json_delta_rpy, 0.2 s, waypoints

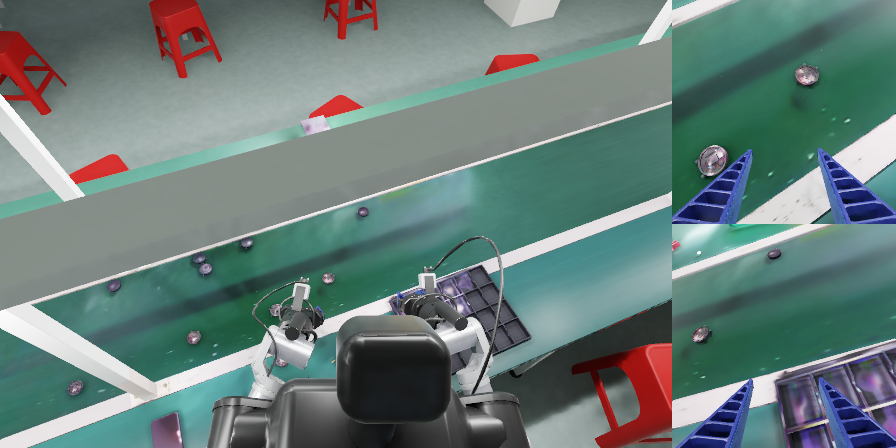R 439 -175 132, 75 25 -61, 16 -97 -20, 63. L 415 138 95, 71 -12 -70, -18 -98 -1, 63. Camera -83 49 1292, 56 0 -83, -1 -100 0

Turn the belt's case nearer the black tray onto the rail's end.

{"right": {"position": {"x": 0.3, "y": 2.8, "z": 3.0}, "rotation": {"roll": 2.7, "pitch": 1.6, "yaw": 0.0}, "grip": 0.60}, "left": {"position": {"x": 32.3, "y": -15.2, "z": -1.5}, "rotation": {"roll": 0.0, "pitch": 2.1, "yaw": -0.9}, "grip": 0.60}}
